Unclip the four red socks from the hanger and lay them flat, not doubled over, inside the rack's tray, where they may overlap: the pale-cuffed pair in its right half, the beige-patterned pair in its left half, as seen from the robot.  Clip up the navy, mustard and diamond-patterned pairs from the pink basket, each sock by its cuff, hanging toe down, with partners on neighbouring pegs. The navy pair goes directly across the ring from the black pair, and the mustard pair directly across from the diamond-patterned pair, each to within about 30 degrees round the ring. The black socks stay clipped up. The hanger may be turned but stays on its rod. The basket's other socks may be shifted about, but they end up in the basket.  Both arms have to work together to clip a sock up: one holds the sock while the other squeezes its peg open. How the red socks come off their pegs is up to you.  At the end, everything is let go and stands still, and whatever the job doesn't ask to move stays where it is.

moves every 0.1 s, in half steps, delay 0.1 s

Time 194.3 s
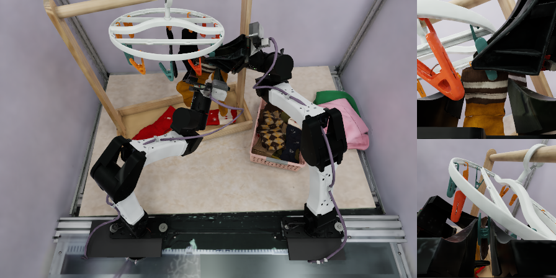C561 R494632390409458494504477597019 L494642392526445579590544501071

R500502494501514501521 L503494497
R502488496501522504512
R500480497503520506510
R494482503500516506500
R493482512500512508500
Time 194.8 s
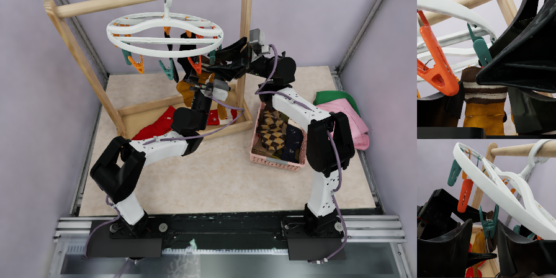C561 R495634387408462497507475597040 L495642392526445579590545501071

R491484514497510508500
R491492514495510510500 L499506501
R491498514495510510500 L499512501
R493504512497508508500 L499518501
R494512511496506507500 L500522500
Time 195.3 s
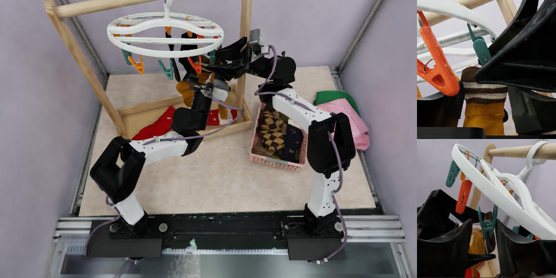C561 R495634388408461499510474596040 L495642392526445579590545501071

R493512510497506506500 L500522500
R493512510496504504500 L500522500
R491510511494504503500 L500520500
R491510511494504503500 L500518500
R493508510494504503500 L501518501
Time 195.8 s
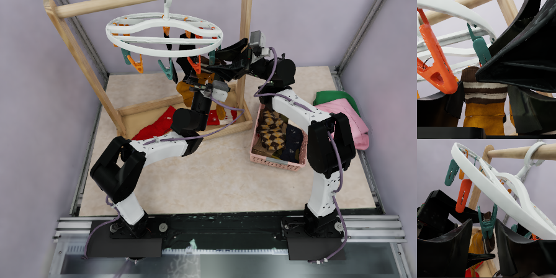C561 R495634388409460499511474596040 L495642392526444579590544502071

R494508511494504503500 L503518503
R494506511497504503500 L504516504
R495504510 L504514504
R495504510 L505514506496502504490
R497504508 L505514506496502504490
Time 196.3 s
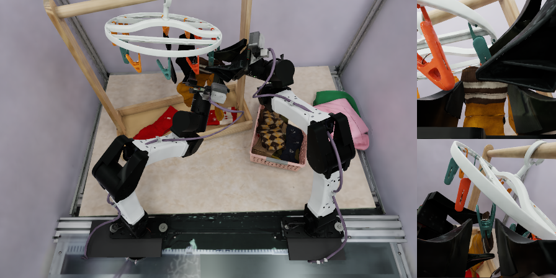C561 R494635388409459501512475596040 L494643391525442578591542502071

R498504507 L505512506496502504490
R498506507 L507512504496502504490
R498506504 L507512504496502504490
R500504503 L507510504
L506506503
